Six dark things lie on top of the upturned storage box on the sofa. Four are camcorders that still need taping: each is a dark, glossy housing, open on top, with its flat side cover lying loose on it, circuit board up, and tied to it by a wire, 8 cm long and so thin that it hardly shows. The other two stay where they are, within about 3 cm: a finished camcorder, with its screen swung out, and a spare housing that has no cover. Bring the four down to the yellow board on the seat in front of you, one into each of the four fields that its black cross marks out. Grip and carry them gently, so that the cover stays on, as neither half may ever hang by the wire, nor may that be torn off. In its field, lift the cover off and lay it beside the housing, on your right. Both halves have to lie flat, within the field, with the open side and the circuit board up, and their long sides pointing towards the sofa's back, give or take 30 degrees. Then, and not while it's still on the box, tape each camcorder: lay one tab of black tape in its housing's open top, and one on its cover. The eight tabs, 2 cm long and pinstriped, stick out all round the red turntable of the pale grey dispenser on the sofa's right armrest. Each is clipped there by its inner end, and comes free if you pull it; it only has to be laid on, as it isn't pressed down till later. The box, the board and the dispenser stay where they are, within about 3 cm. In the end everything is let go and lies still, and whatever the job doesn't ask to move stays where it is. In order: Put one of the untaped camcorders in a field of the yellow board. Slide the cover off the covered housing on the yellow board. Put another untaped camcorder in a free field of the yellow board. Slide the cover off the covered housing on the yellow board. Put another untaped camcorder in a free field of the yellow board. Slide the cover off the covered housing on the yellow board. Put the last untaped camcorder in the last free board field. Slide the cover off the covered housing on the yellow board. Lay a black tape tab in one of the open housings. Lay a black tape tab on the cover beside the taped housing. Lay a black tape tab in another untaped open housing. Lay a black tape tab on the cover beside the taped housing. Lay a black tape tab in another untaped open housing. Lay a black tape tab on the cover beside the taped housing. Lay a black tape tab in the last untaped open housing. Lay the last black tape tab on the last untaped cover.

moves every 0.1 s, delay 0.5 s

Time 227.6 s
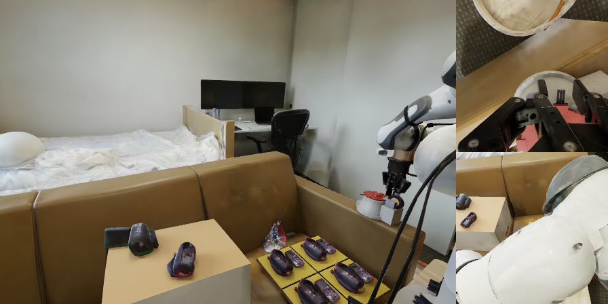C516 R678612470497600497500497400031e646490373

hold
R501500501500501501470
R501500501500501501470
R501500501500500500473
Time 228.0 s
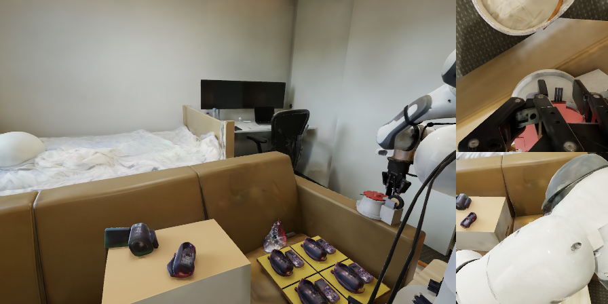C516 R677612469497600496500496400031e646489372

R501500501500500500482
R501500501500500500491
R501500501500500500493
R501500501500500500493
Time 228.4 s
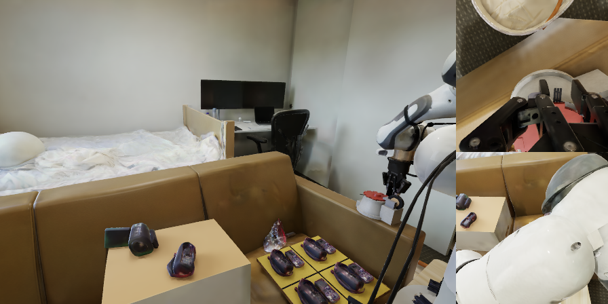C516 R677612469496600496499496400018e646489372

R508499501500500500493
R515499501
R516488501
R514478501
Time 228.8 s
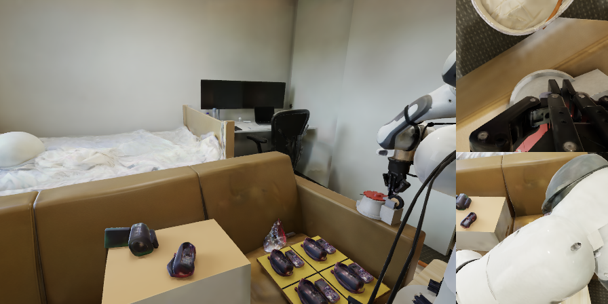C516 R678612469496600496499496400007e646489372

R508461502
R502446502
R493444499
R487449494
R475467484
R465484474
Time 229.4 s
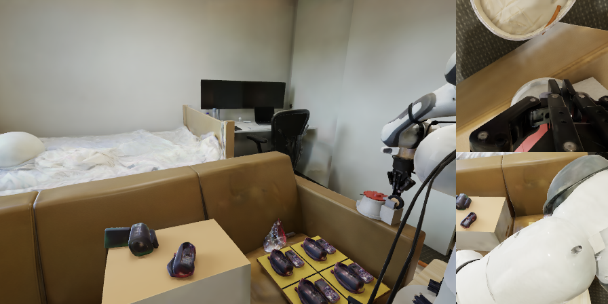C516 R683608469497600496499496400007e646487371

R462495469
R460500468
R459501468502502499493
R457501467503502499493
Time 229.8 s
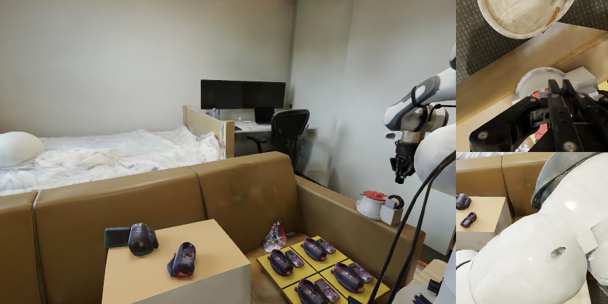C516 R681591470497600497499497400007e644480367

R468500475503502499493
R468500474502502499493
R467501475503502498493
R462503473503502499493
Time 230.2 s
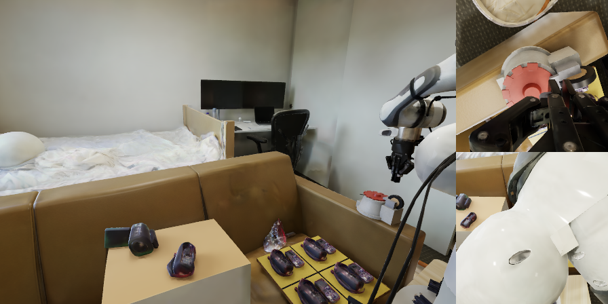C516 R670591462496600495501495400007e640472363

R470501479503502499493
R469502479503502499493
R468502478503502498493
R463505476503502499493
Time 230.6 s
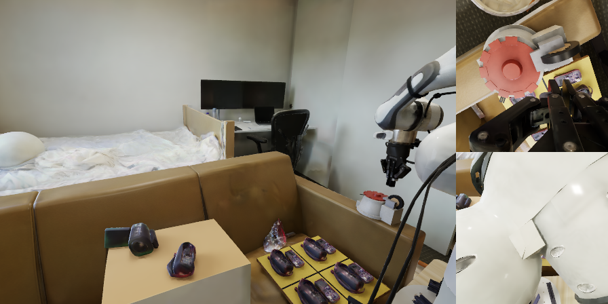C516 R660592454496600495501495400007e636465359

R471503482503502499493
R470504482503502499493
R469505481503502498493
R464507479504502498493
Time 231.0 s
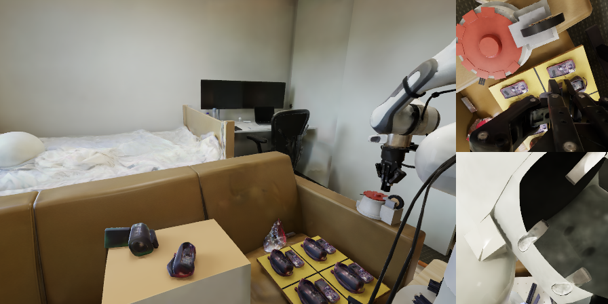C516 R651594447497600495501495400007e632461355

R471504485503502498493
R471506485503502498493
R470507485504502498493
R465511482504501498493
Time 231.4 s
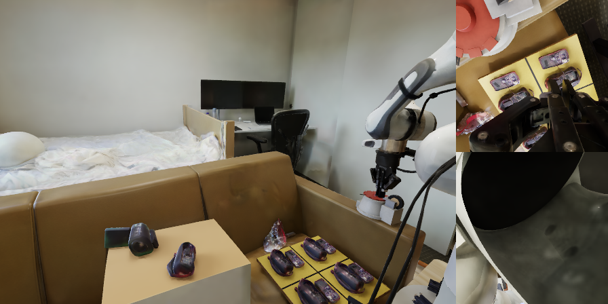C516 R642597440496600495501495400007e629457353

R473508487504501498493
R472509487503500497493
R472511487503500497493e484496502
R468514485504500497493
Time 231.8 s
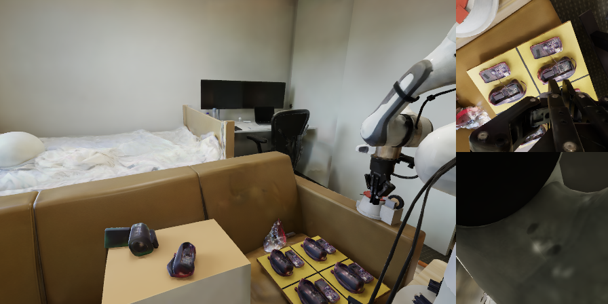C516 R633600434496600495500495400007e626455352

R476510490504500497493
R475512489504500497493
R476514488504500497493
R471518486504500497493
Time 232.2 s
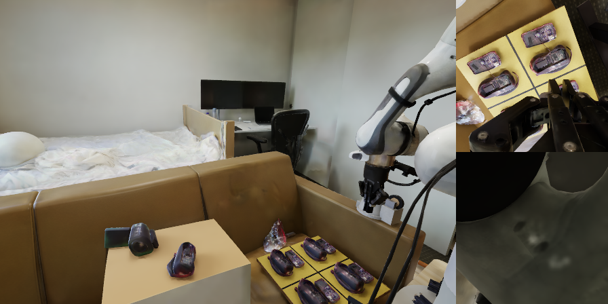C516 R624605427496600495500495400007e623454352

R476514491503500498493
R474518491503500499493
R472522492503501500493
R468528489504501500493
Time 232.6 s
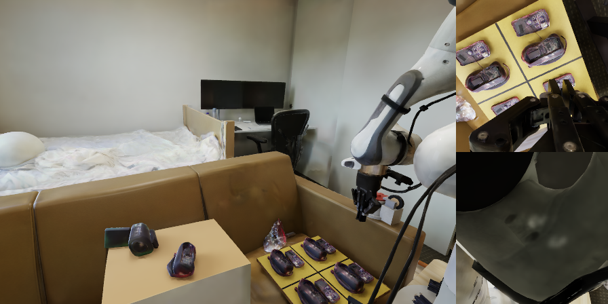C516 R616610422497600496500496400007e620454354

R473524493503500501493
R472526493
R472528493
R469533490503500501493
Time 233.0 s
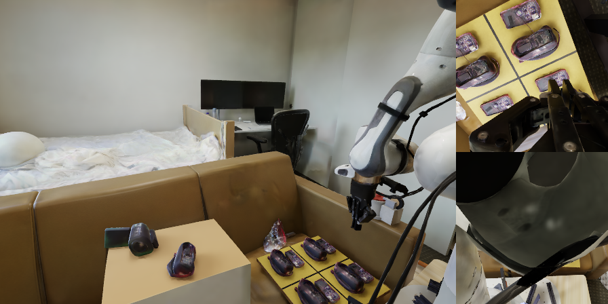C516 R609615416500600496500496400007e617455357

R473527493
R472530492
R472532492
R470536489
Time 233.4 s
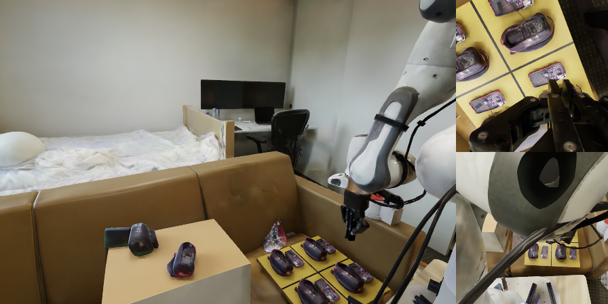C516 R603622411500600497500497400007e613458362

R475530492
R474532491
R474535492502500500493
R473539491e445541527
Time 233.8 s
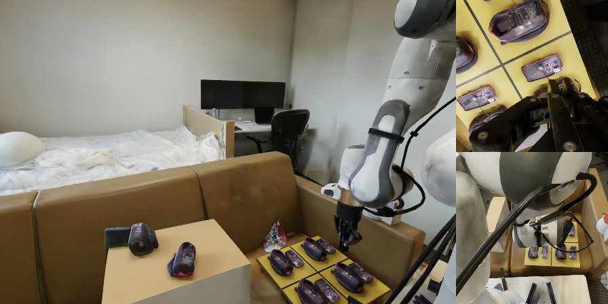C516 R595630406500600498499498400007e605464370

R478533495
R478538495
R480539497
R481541497
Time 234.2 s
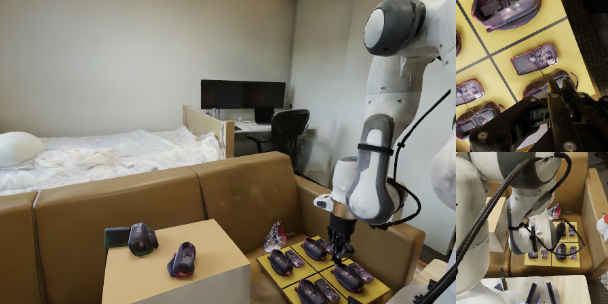C516 R589637402500600498499498400007e595469376

R483537497
R487535500
R492532503
R495529505
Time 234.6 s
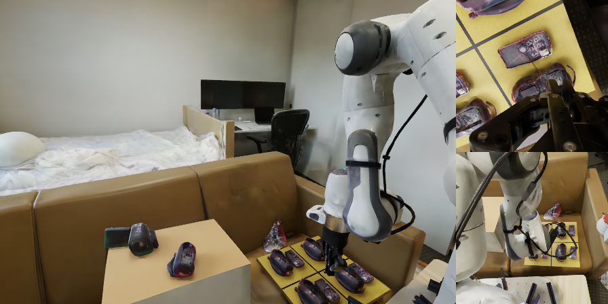C516 R582645398500600498499498400007e583478381

R496525506
R495522505
R494517505
R494516504
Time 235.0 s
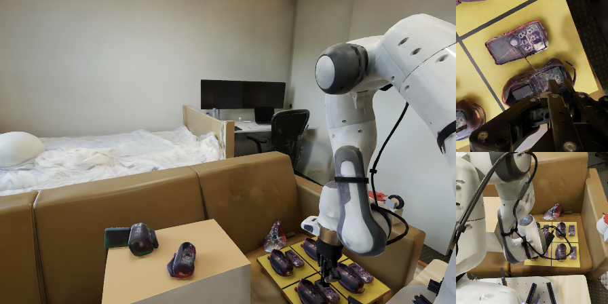C516 R579653395501600498499498400007e576486384

R494516504
R494517504
R494517503
R494515503
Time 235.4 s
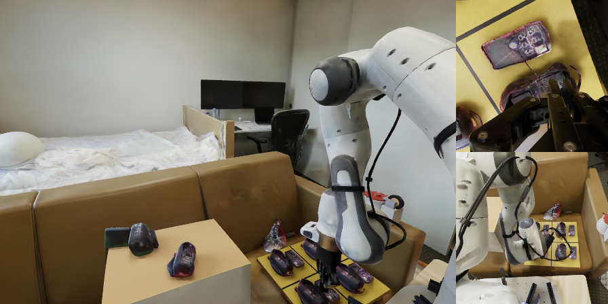C516 R579658396501600498499498400007e574491386

R493513503
R493510503
R493509503
R493508502
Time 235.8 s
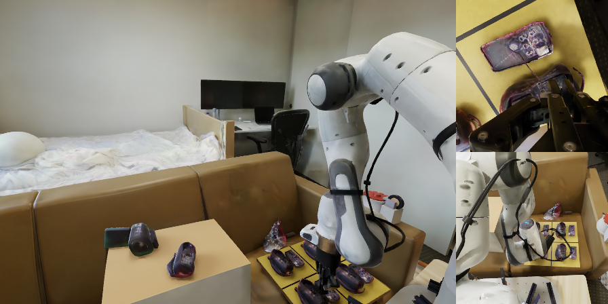C516 R580660396501600499499499400007e573494387

R493507502
R494507501
R496505501
R498503501
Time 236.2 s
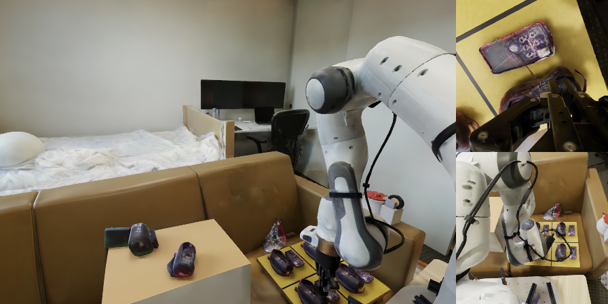C516 R580661396501600499500499400007e573496387

hold
hold
hold
R501498500
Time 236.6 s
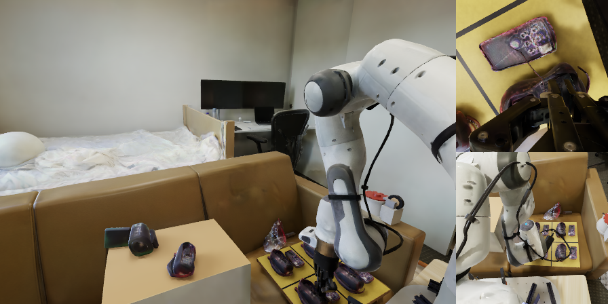C516 R578663396500600499499499400007e572497387

R501498500
R501498500
hold
hold
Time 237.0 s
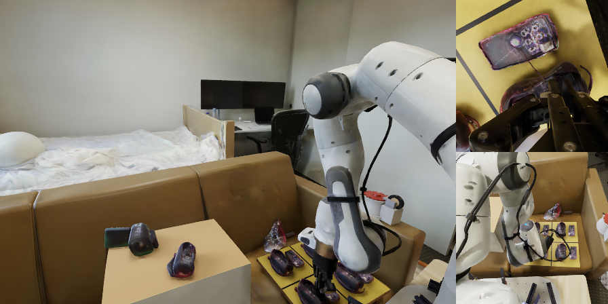C516 R578664397500600500499500400007e571498387

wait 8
R500498499500500500517
R500498499500500500517
R500499499500500500517
R500499498500500500508
R500491498
R500482499
R504465504
R509450509
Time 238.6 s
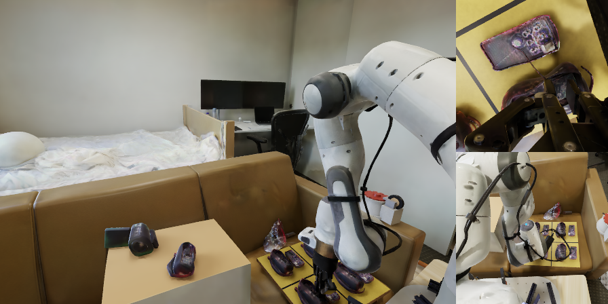C516 R578663397500600500499500400024e571498387

R521441521499503499500
R531437530498505499500
R538437539498507499500
R542439543499507500500
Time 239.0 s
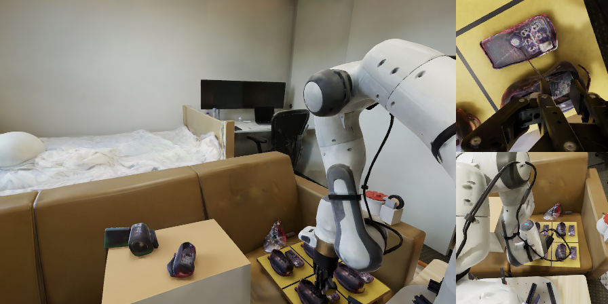C516 R577660397499600500500500400025e574493386

R544443544499506500500
R542447544498505500500
R540453546498505500500
R537457549498506500500
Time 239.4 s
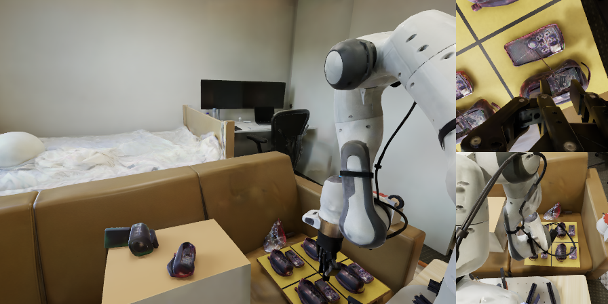C516 R583645405499600500495500400025e589479381

R530466545498505501500
R523473541497504501500
R518479538497504502500
R508487529497503502500
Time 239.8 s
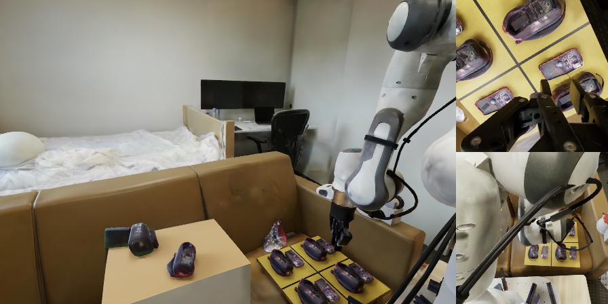C516 R599628419499600500488500401025e612465371

R509488530498503503500
R511488532498503503500
R515486537498504503500
R510490531498503503500
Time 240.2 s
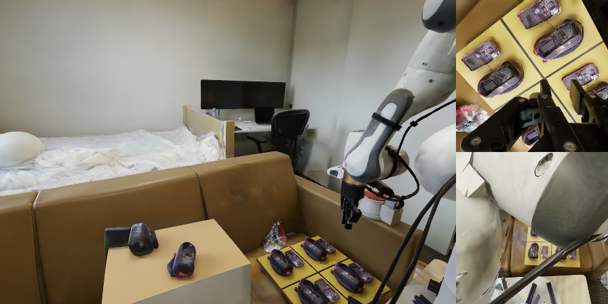C516 R611617431500600499482499402025e621461364

R509492533498503504500
R509493535498503505500
R512494540498504505500
R507498535498503505500
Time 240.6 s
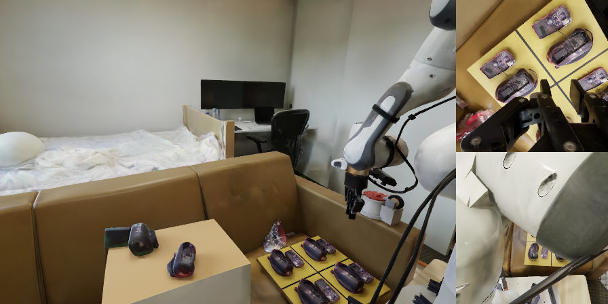C516 R618612438501600499479499402025e623461362

R508500537498503505500
R509502539498503506500
R512501544498503506500
R507503537498503506500
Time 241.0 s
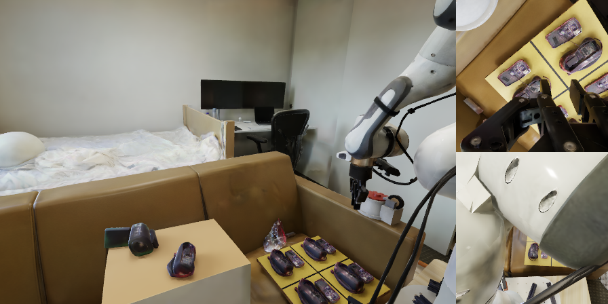C516 R627606447502600498475499403025e625462362

R509505539498503506500
R510506540498503506500
R513506544498503506500
R508508537499502506500
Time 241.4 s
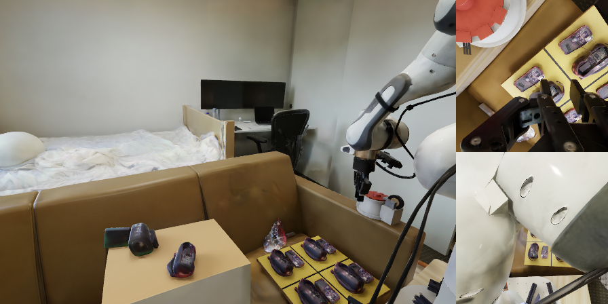C516 R634603456502600498472499404025e627465364

R506513535499502506500
R503517532498501506500
R501519530498501506500
R497518526498500505500
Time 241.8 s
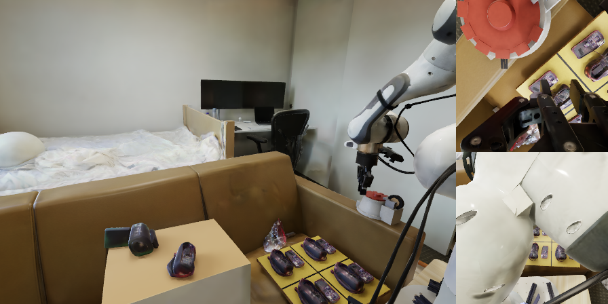C516 R641601463501600497469498405025e629468367

R492522520499500505500
R488524515499499505500
R486524512499499505500
R485522511499499504500
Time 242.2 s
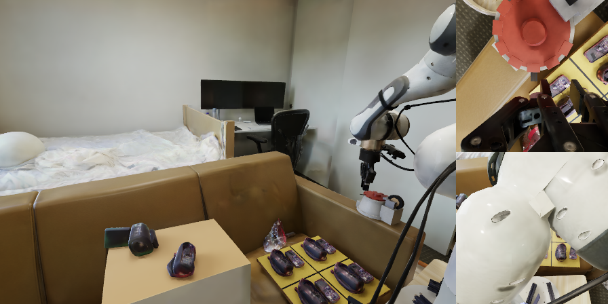C516 R647601470501600497467498406025e632473370

R486521511499500504500
R486520511499500504500
R486521511500500503500
R486522511500500503500
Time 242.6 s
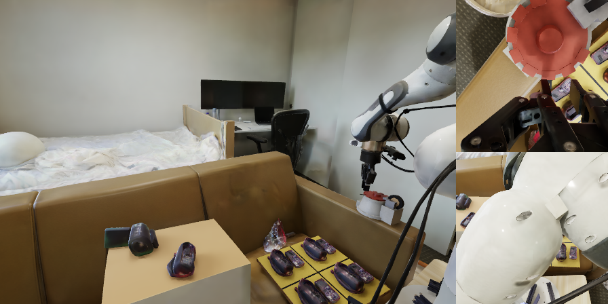C516 R649604472500600497467497406025e633477373

R486519511500499503500
R486517512500499503500
R487514512501500503500
R487513512501500503500
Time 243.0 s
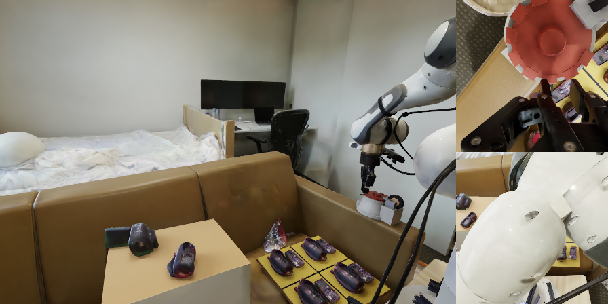C516 R649607472499600496467496406025e634479374

R487513511501500503500
R487513511501499503500
R487512510501500503500
R490511507
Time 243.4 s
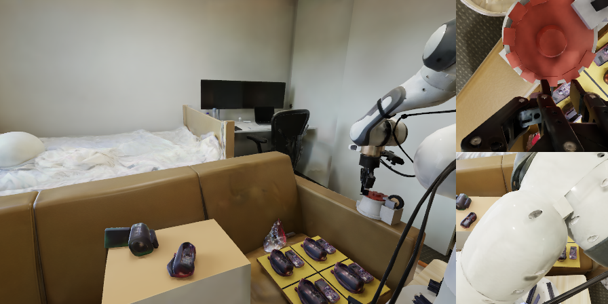C516 R649608472499600495467495406025e634480375

R493510504
R499504502
R503498501
R504494500
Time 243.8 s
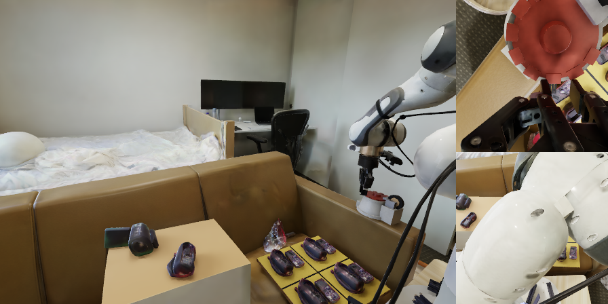C516 R647609474498600496467496406025e634481376

R502493499
R500495497
R499496496
R499496495
